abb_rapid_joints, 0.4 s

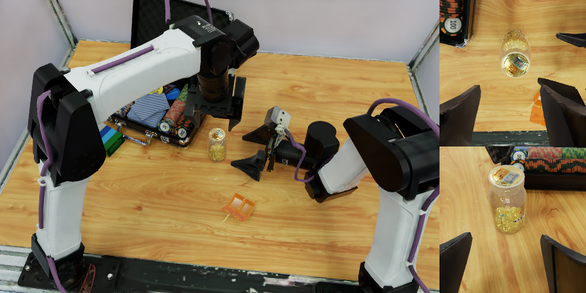R joints 23 117 32 76 -52 -6, 316 -32 64, 26 96 -9, 97 -26 -1, 77. L joints -41 118 111 -69 -11 -38, 330 37 148, 30 0 -95, -3 -100 -1, 69. Camera -110 -17 719, 55 5 -84, 10 -99 0
T_ROB_R: MoveAbsJ [22.9,116.7,32.3,76.3,-51.9,-5.8], vmax, fine, tool0;
T_ROB_R: g_MoveTo 77.1;
T_ROB_L: MoveAbsJ [-40.9,117.7,111.0,-69.5,-11.5,-37.5], vmax, fine, tool0;
T_ROB_L: g_MoveTo 68.7;

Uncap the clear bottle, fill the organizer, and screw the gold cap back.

T_ROB_R: MoveAbsJ [25.1,120.3,34.5,80.1,-49.4,-3.0], vmax, fine, tool0;
T_ROB_R: g_MoveTo 77.4;
T_ROB_L: MoveAbsJ [-39.9,123.6,114.3,-70.4,-7.7,-33.7], vmax, fine, tool0;
T_ROB_L: g_MoveTo 68.1;
